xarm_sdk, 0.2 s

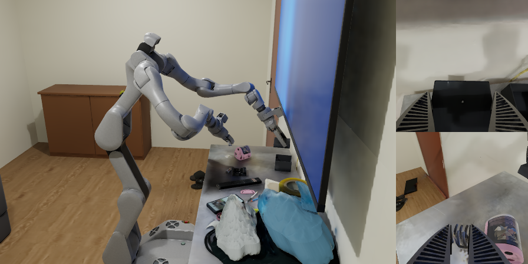R 434 199 89, 43 60 -67, 81 -59 0, 31. L 763 201 101, 60 -8 -80, -13 -99 0, 110. Base. Camera 458 -1830 887, -10 93 -34, 99 11 0
right.set_servo_cartesian([433.8, 198.9, 89.2, -179.8, -47.7, 53.8])
right.set_gripper_position(222)
left.set_servo_cartesian([762.5, 200.7, 100.6, -179.9, -37.2, -7.4])
left.set_gripper_position(780)
base.move(0.0, 0.0, 0.0)

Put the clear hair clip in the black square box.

right.set_servo_cartesian([454.8, 187.9, 118.8, -179.8, -47.9, 49.4])
right.set_gripper_position(182)
left.set_servo_cartesian([762.5, 200.7, 100.5, -180.0, -37.3, -7.3])
left.set_gripper_position(743)
